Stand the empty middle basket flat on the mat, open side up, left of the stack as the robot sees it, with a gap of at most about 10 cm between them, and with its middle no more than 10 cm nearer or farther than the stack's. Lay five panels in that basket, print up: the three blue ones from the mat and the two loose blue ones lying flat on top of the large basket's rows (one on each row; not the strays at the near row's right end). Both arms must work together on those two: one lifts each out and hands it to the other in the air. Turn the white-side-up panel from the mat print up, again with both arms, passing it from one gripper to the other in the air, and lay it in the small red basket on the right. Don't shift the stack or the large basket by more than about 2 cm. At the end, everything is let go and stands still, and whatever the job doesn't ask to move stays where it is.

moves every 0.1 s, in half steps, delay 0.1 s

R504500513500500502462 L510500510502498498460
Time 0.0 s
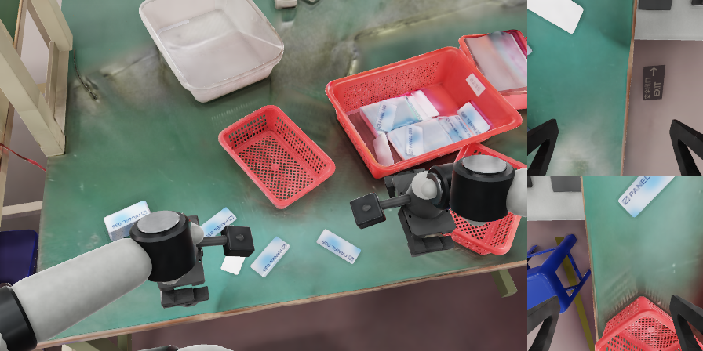C558 R559677333500600500482500598089e622590290 L468681313500600495519495402089e425592255

R511500528502500502462 L521500520505496497460
R523498563503498505476 L549500545512492490470
R534502583503498505500 L572504562515488486490
R547502614503498507500e494498513 L597506582520484481500e519570575
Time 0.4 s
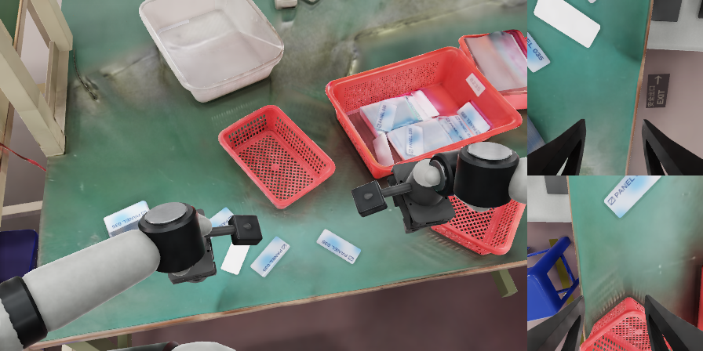C558 R560677341496600502480497598050e622590290 L473681319503600501524500403045e425596259

R547504626502496511500e490510523 L614508591522480478500e530586581
R546500640504494511500 L618502602525480476500
R542494643506494511500 L622502601525480476500
R541508623502494511500 L624510593523480476500
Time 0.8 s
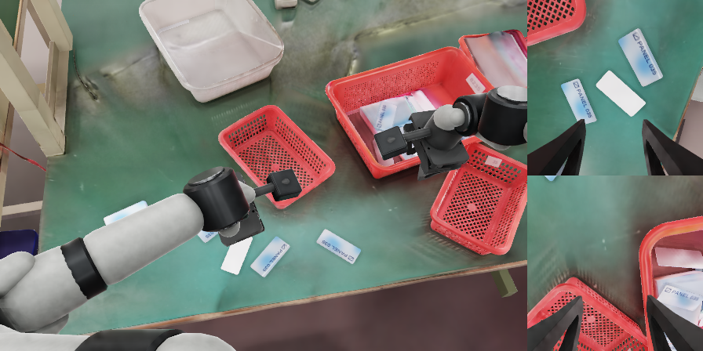C558 R569676368489599505477492597051e620593295 L492680340515597520538513408045e432613273

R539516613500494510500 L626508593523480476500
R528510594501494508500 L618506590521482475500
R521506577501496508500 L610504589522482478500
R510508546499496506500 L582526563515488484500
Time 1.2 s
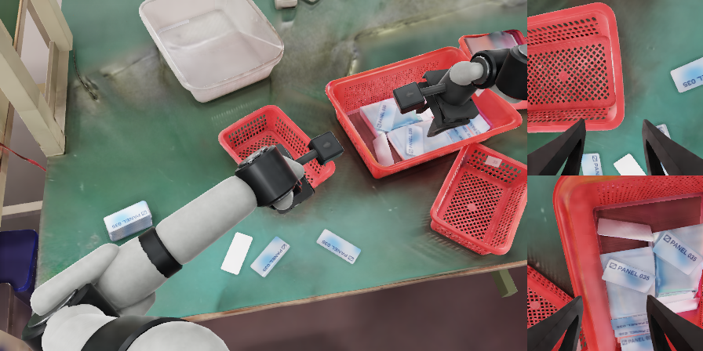C558 R576677390482598507473488596051e615602303 L514682359525589538553520418045e446634283

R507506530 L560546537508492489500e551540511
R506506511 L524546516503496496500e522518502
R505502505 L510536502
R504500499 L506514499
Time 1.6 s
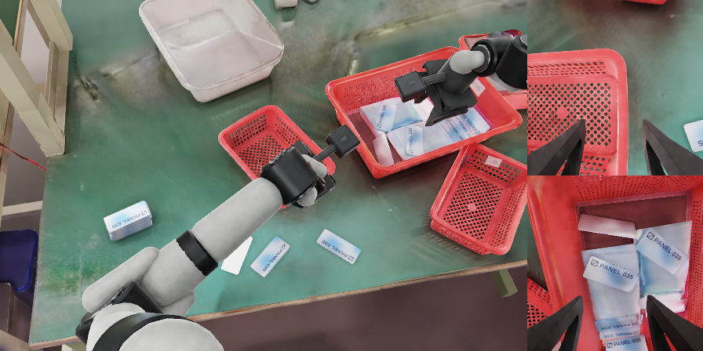C558 R577677395480598507472488595051e611605307 L523689366528585545559522422045e456642285

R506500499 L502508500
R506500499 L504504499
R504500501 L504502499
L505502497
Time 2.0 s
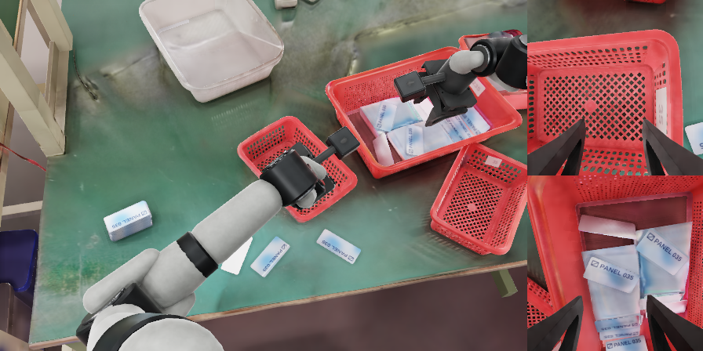C558 R577677395480598506472488595051e611605307 L523690366528585545559522422045e456642285

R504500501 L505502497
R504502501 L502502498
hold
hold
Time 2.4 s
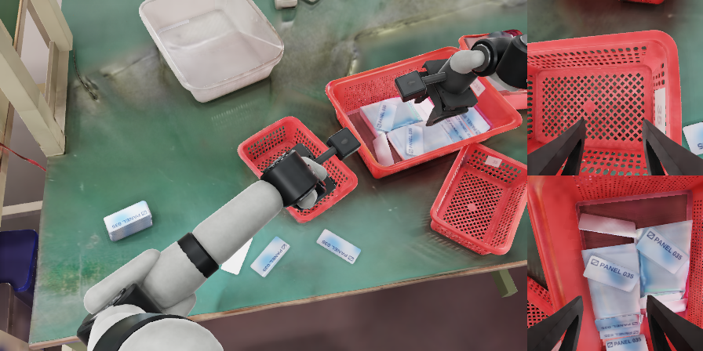C558 R577677395480598506472488595051e611605307 L523690366528585545558522422045e456642285

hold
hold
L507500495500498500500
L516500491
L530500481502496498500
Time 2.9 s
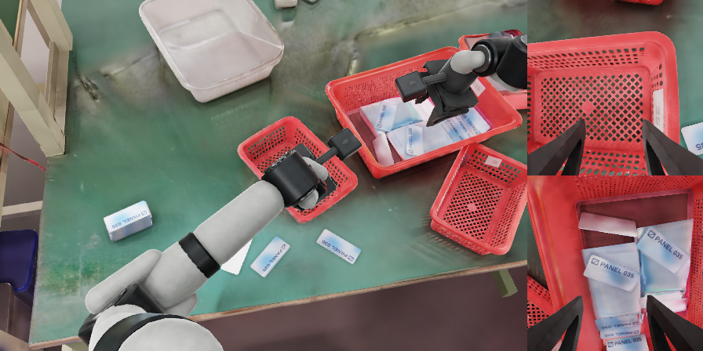C558 R577677395480598506472488595051e611605307 L524691366528585544559521422045e457643285

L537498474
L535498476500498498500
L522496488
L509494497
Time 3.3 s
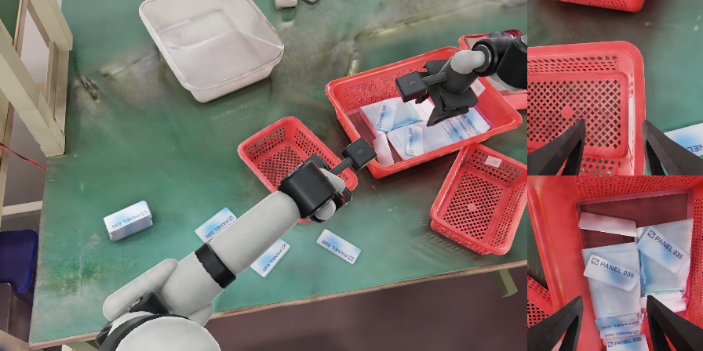C558 R577677395480598506472488595051e611605307 L530692361528585545560521423045e460647284

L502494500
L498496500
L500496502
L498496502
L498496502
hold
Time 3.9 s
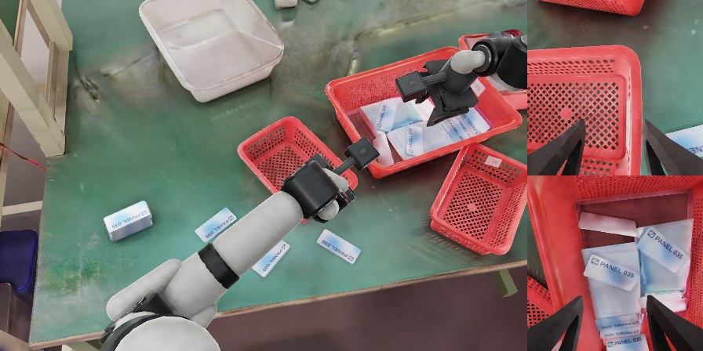C558 R577677395480598506472488595051e611605307 L531691361528585545560521423045e461648284

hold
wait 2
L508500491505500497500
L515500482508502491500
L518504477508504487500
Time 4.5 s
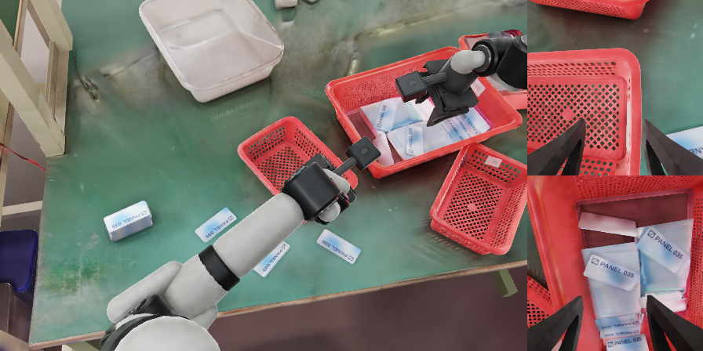C558 R577677395480598506472488595051e611605307 L532690361529583547561522424045e461649283

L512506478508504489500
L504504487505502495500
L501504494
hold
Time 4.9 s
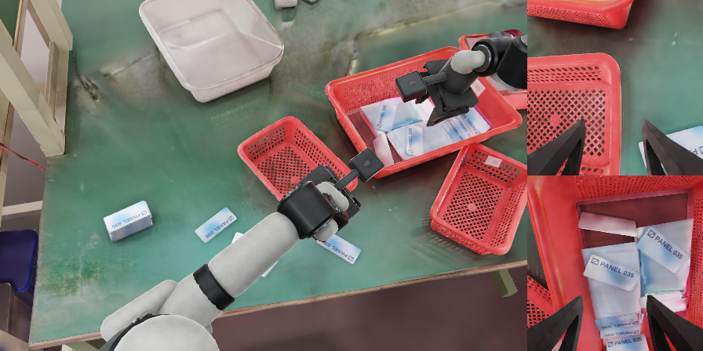C558 R577677395480598506472488595051e611605307 L534690357535579550561522423045e459651278

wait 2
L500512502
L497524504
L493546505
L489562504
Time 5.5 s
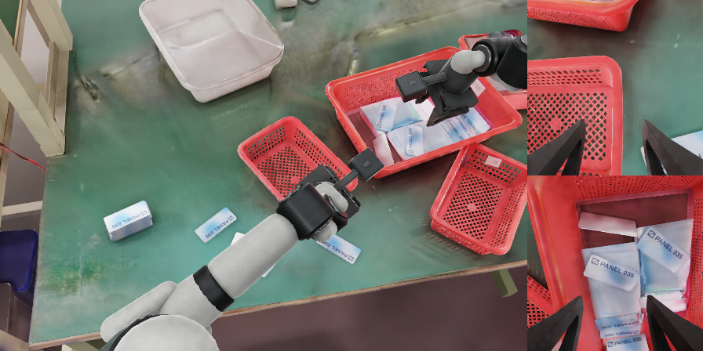C558 R577677395480598506472488595051e611605307 L534692358536578551561523424045e459652278

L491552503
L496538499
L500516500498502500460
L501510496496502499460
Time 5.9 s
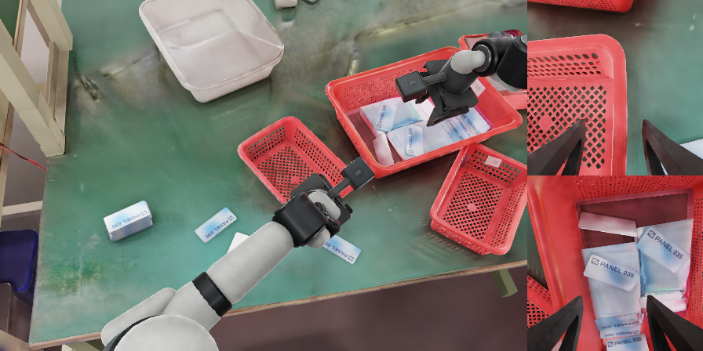C558 R577677395480598506472488595051e611605307 L532700359535578551561523424038e459653277

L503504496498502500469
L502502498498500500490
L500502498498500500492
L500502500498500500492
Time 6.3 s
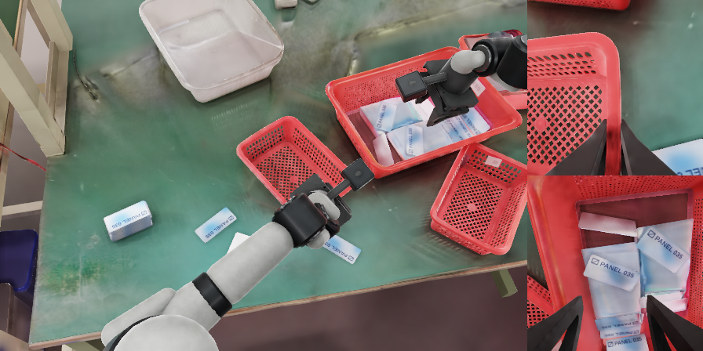C558 R577677395480598506472488595051e611605307 L532701359535579551560522424010e459652277

L500502500500500500492
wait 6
L500490500
L500478498
L500440498
L500408502
L465390502504506499492
L433398488504510499492
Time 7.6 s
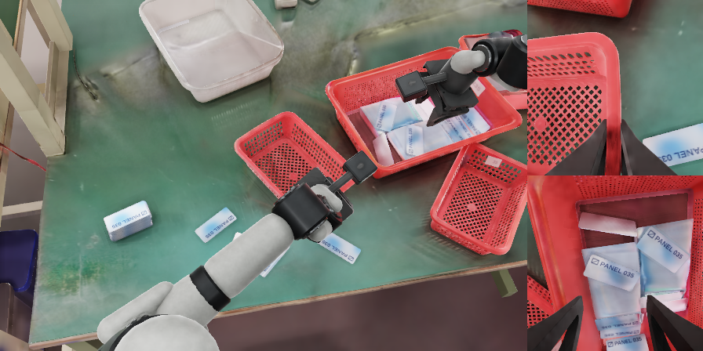C558 R577677395480598506472488595051e611605307 L532691357536580549560520423010e456650277

L389448474502510502492
L374486467501512504492
L369504462501512504492
L371502461502512502492
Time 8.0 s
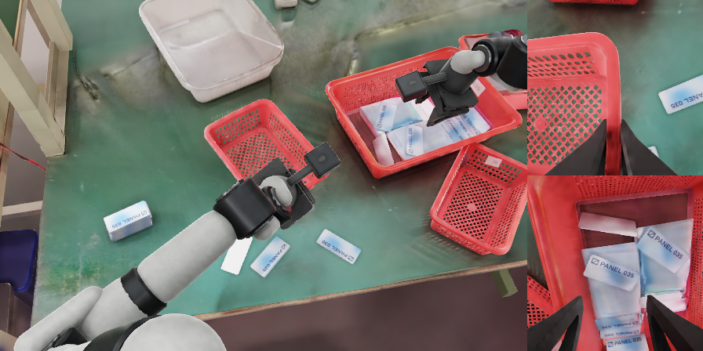C558 R577677395480598506472488595051e611605307 L512681353540579547554521418010e439637269

L375500460500514502492e419388421
L374508453498514502492e434374427
L369502461499512504492
L364500466501512504492
